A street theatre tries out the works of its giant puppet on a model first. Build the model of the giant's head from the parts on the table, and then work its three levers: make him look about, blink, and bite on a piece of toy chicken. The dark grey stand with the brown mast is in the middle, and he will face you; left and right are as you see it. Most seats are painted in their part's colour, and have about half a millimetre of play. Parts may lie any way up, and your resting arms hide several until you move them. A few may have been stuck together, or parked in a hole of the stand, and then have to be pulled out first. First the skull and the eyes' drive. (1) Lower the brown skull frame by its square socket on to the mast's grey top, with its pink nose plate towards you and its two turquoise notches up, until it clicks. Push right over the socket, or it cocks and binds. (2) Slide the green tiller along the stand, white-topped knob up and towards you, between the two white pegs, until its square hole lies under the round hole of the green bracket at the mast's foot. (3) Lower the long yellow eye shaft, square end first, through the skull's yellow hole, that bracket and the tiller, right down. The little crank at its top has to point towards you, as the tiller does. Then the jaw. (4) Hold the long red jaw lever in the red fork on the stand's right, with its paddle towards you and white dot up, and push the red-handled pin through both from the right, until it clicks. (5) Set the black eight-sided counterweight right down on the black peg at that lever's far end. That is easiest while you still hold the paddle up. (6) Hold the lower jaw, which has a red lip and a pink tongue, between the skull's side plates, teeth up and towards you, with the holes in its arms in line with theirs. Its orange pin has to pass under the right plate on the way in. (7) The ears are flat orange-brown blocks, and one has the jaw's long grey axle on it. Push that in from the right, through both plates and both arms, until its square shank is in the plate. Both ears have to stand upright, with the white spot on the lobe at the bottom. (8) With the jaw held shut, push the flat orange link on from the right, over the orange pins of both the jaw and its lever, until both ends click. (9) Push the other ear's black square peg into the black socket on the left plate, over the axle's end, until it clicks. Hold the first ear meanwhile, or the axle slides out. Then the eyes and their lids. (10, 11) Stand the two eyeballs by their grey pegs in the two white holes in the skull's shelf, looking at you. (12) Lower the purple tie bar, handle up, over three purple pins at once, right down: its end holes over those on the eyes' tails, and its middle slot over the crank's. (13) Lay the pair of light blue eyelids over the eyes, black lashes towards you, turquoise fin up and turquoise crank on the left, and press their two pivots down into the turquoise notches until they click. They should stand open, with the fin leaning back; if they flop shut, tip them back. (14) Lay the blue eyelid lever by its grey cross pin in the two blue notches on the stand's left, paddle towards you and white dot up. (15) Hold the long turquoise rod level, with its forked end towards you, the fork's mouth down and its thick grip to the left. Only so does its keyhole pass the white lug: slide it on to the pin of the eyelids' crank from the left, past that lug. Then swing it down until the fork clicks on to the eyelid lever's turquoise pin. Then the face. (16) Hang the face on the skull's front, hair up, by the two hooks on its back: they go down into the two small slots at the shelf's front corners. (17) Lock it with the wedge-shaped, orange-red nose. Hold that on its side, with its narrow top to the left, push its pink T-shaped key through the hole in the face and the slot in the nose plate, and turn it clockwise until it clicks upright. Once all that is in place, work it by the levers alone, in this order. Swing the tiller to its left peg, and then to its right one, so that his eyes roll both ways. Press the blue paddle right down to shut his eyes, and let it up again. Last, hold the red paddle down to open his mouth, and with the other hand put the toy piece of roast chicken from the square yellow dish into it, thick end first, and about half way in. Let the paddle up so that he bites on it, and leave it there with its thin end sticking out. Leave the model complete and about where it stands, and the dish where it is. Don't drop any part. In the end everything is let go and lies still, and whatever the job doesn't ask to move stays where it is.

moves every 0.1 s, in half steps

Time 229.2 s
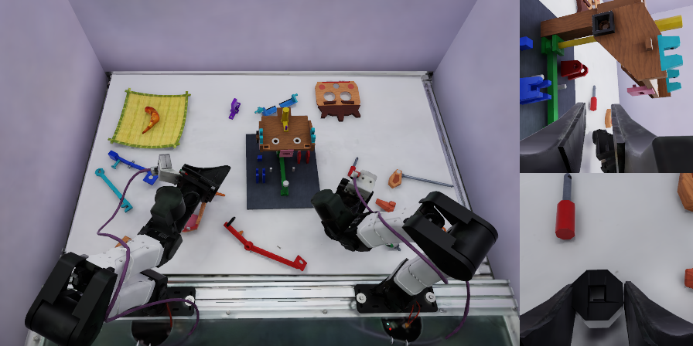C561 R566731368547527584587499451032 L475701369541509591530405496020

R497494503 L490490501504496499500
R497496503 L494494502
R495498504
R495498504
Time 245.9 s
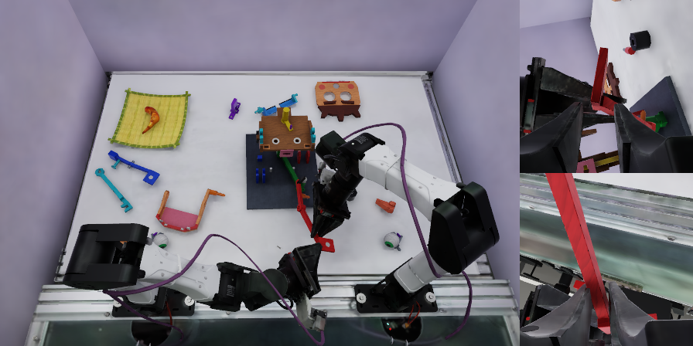C561 R530709326461585465592534481011 L532703315587529540475596486024

R547516507476540458490 L513498500496502489500
R544518505481534458490 L505490496497502491500
R544520505483530459490 L501494497497502492500
R544520505485526459490
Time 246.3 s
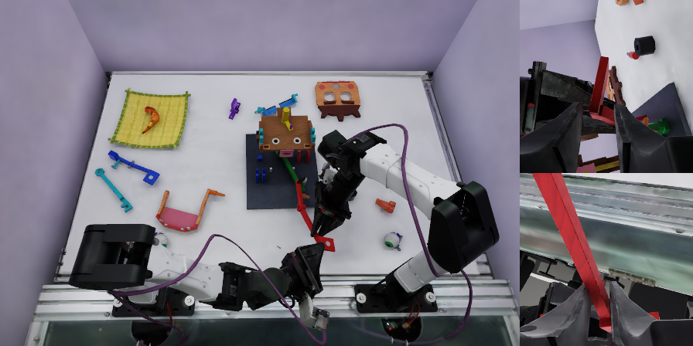C561 R530709326460584464591532474012 L533702315588526539478597487024

R544522505486526460490
R546522505486524460490 L497502499
R546522505486524460490 L496506499
R546522505486524460490 L494510500
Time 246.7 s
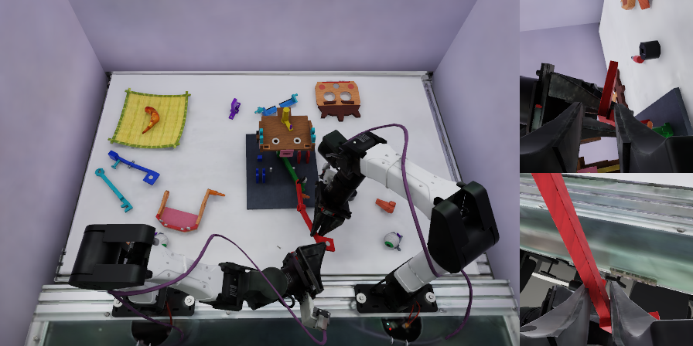C561 R530709326460584464591532473012 L534701315589524539480597486024

R546522505486524460490 L494510500
R546522505486524460490 L494510502
R546522505488524460490 L496508501
R546522505488524460490 L498504501
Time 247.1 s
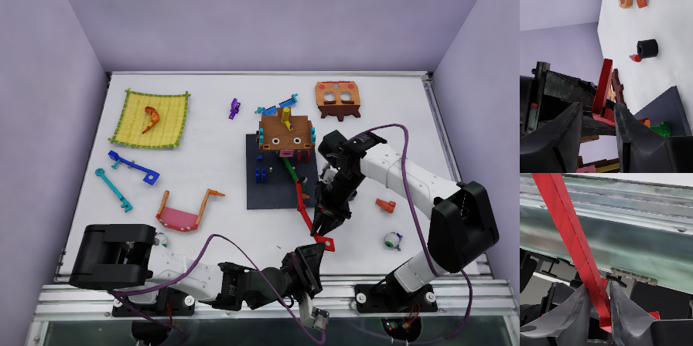C561 R530709326459584464591532473013 L533702315589524539480597486024

R546522505488522460490 L498504501
R546522505488522460490
R546522505488522460490
R519506500493512479490
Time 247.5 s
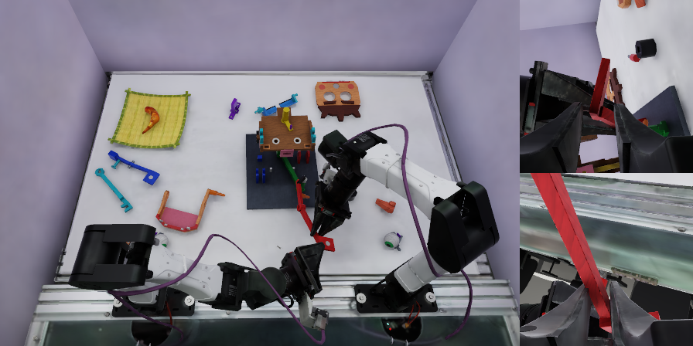C561 R530709326459584464591532473013 L533702315589524539480597486024

R489490493500500500490
R486486490
R483484487
R485482488500502494490
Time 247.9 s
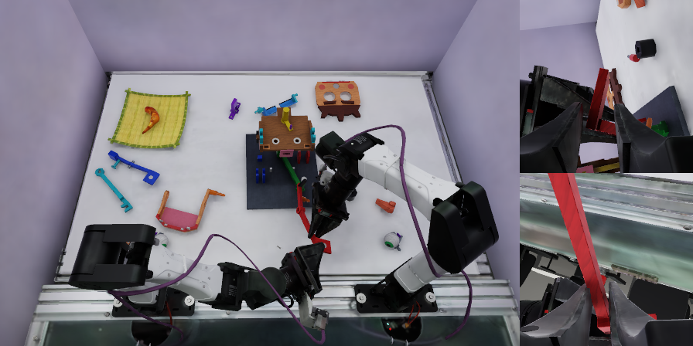C561 R528708325459583462591533474009 L533702315589524539480597486024

R489482493502506493490
R494482500504506494493
R497482503505504496493
R500484506508502497493
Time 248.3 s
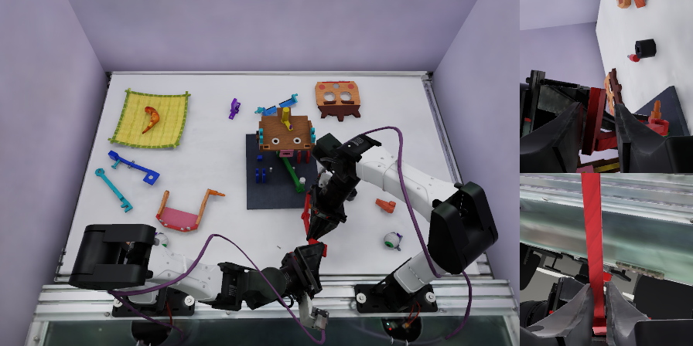C561 R527708324459583461591531471008 L533702315589524539480597486024

R500484506508500497493
R500484506508500497493
R501484508508500497493
R502486506508500497493
R504490505
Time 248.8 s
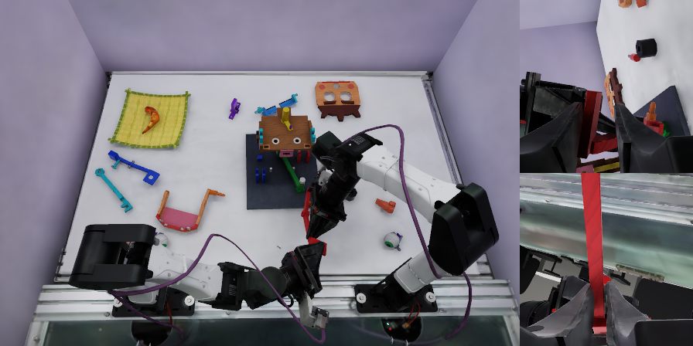C561 R527707324460584463591531472008 L533702315589524539480597486024

R503494501
R502496499 L499502498
L499504496
L499504498
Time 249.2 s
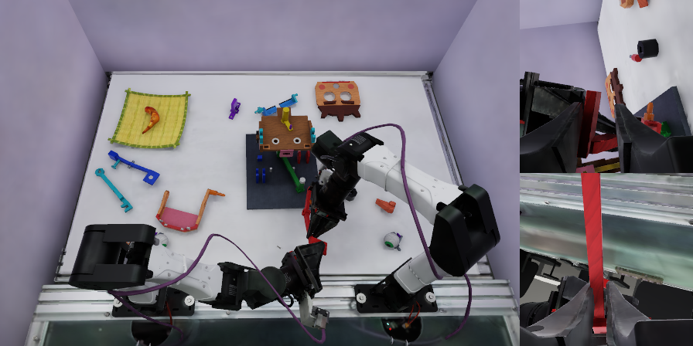C561 R527706324461585464591531472008 L533702315589523539481597486024

L499504498
L499504498
L499504498
L499504498
L499504498
L497504499
L498504501
L498504501
L498504501
L500504500
L500504500
L500504500
L500504500
L499506503500496506500
L498508505502494512500
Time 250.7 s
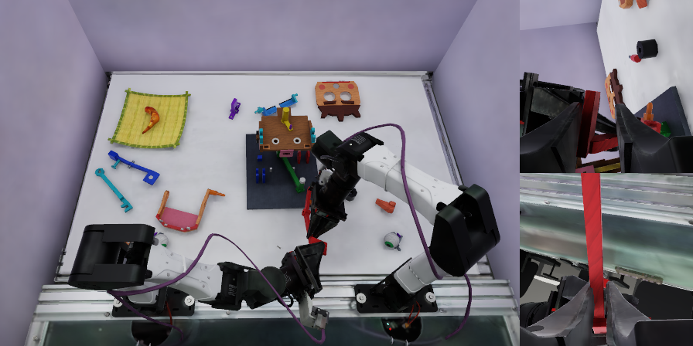C561 R527706324461585464591530472008 L533702315589524539480597486025

L498508505503492514500
L496506508503490514500
R499496498 L498504507503490514500
R497496499 L499502509505490513500
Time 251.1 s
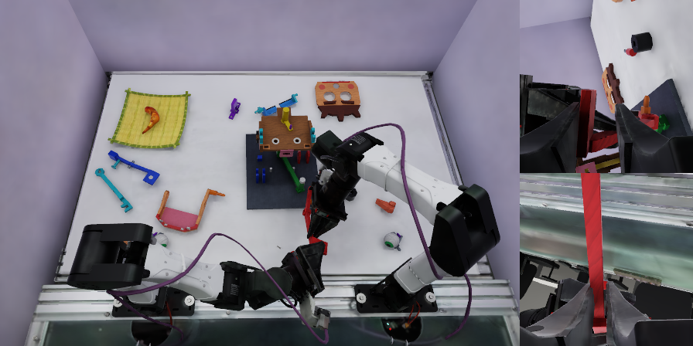C561 R527706325462585465591530473008 L533703315587529540475596486025

R497496499 L499500509504488511500
R497496497 L499498509504488511500
R497496497 L501496508503488509500
R497498497 L503496508503488509500
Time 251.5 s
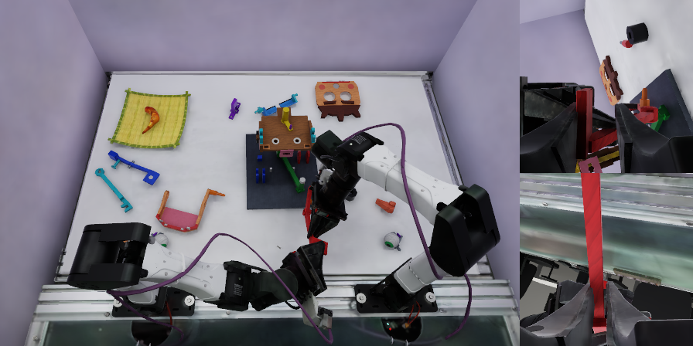C561 R527706325462585465591530473008 L533703316583534544468594487025

R497498499 L505494507503488508500
L505494509503488508500
L509492507502488506500
L511492507501490504500
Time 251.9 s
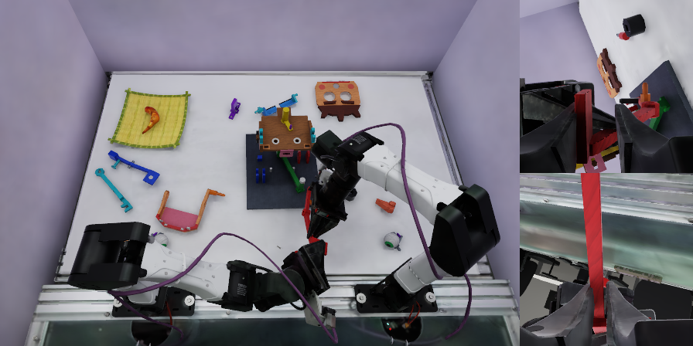C561 R527706324461585464591531473008 L533703317580538547463592487025

L510490505500492500500
L510492503501494497500
L509490501501494496500
L509490501501494496500
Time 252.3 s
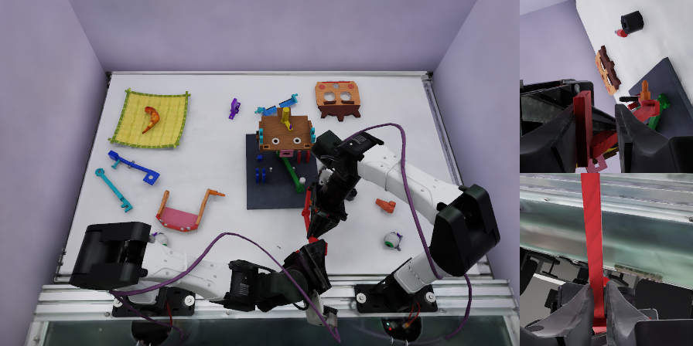C561 R527706324461584464591531473008 L533703317579539548462592487025

L509490501501494496500
L507490502500496494500
L506490500500498494500
L506490500
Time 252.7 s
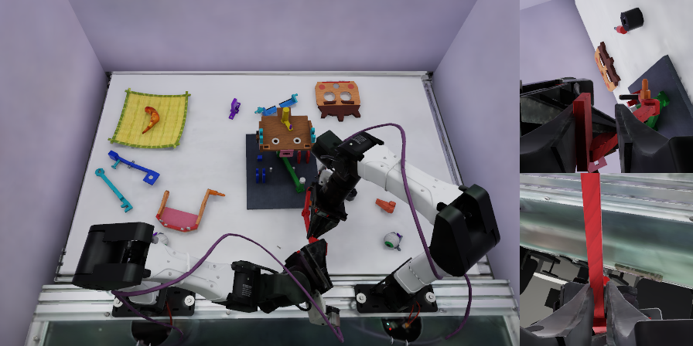C561 R527705324460584463591531473008 L534703317578539549462592487025

L506490500
L504490501
L504490499
L504490499
L504490499
L504490499
L504492499
